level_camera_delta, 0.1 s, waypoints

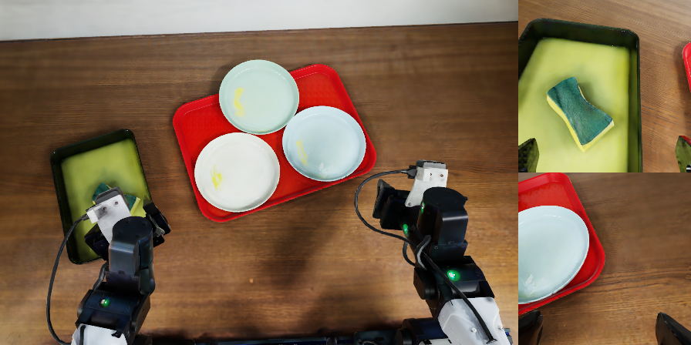R 259 759 268, -1 59 81, 99 11 -7, 68. L -251 769 223, -34 53 78, 89 -9 44, 85. Camera 889, 0 93 37, 100 0 0

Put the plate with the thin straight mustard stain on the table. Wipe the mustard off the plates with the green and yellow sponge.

R492506546462507522486 L482507524480455480495
